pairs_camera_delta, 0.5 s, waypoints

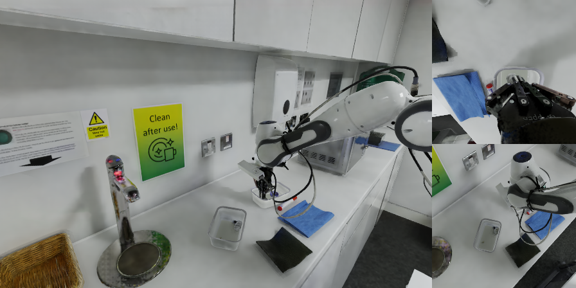R 206 234 933, 2 94 35, -47 -30 83, 6. Camera 555, 1 -94 -33

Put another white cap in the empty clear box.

position x=-1 y=+11 z=-1 rotation rx=-1.3 ry=-1.0 rz=+1.3 grip=-4
